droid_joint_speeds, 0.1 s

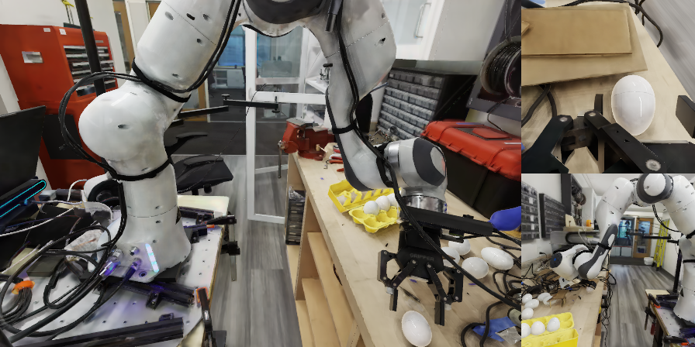R joints 4 37 -8 -110 -48 117 -38, 519 -192 42, -29 -71 -64, -94 35 3, 71. Camera 220 -484 467, 3 90 -44, 100 -3 2

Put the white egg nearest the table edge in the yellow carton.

[-0.01, 0.06, -0.01, 0.02, -0.01, 0.03, 0.02, 0.19]
